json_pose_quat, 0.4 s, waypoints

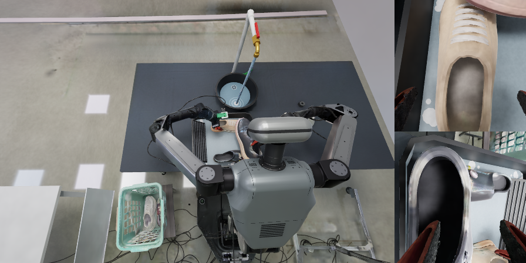R 217 -74 189, -24 47 -85, -7 87 50, 50. L 401 104 91, 0 -58 -82, -100 -1 0, 91. Camera -67 288 1166, 36 -2 -93, -6 -100 0
{"right": {"position": [0.217, -0.074, 0.189], "rotation": [0.110, 0.065, -0.960, -0.251], "gripper": 0.050}, "left": {"position": [0.401, 0.104, 0.091], "rotation": [0.213, 0.676, -0.672, 0.215], "gripper": 0.091}}

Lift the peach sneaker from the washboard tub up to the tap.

{"right": {"position": [0.200, -0.047, 0.136], "rotation": [0.116, 0.063, -0.959, -0.250]}, "left": {"position": [0.401, 0.073, 0.052], "rotation": [0.216, 0.669, -0.677, 0.217]}}
